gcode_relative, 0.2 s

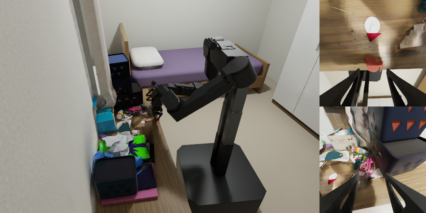R 444 -227 99, 92 1 -38, 1 -100 -1, 60. L 396 -69 34, 3 -2 -100, 9 -100 2, 63. Camera 496 1074 904, -9 -82 -56, -99 11 0

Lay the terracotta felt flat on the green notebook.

T1 G91 G1 X0.0 Y0.0 Z0.0 A0.0 B0.0 C0.0 S60.7
T2 G91 G1 X0.8 Y0.3 Z-5.6 A0.0 B0.0 C-0.2 S64.1
